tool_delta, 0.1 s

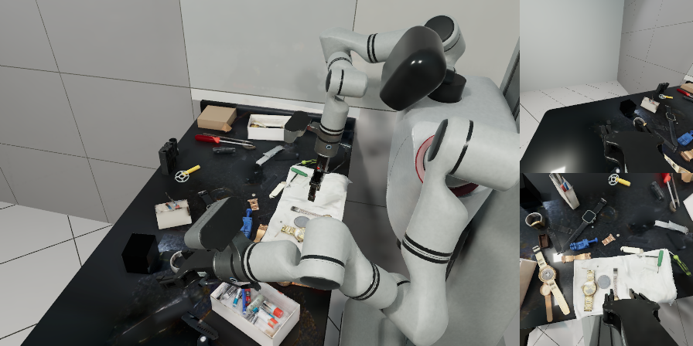R 143 714 847, -12 99 5, 39 0 92, 42. L -157 588 484, -72 56 41, 50 0 87, 63. Camera 804, 0 61 79, 100 1 0

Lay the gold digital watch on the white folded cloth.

R509520496500500500507
